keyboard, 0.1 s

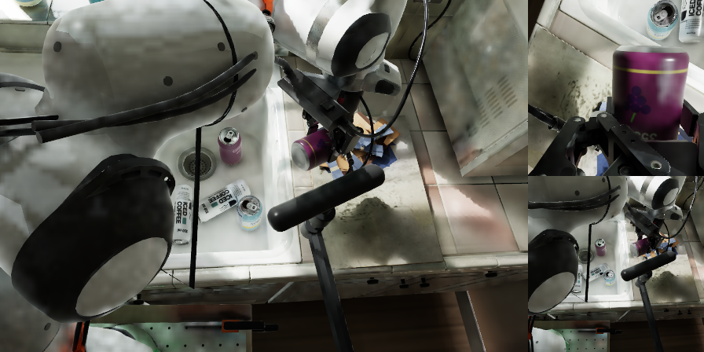R 189 619 363, -2 96 -29, -53 23 81, 65. Camera 740, 10 90 42, 99 -11 0

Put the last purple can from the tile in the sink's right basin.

> a24 f10 w7 i1 q3 j1 x1
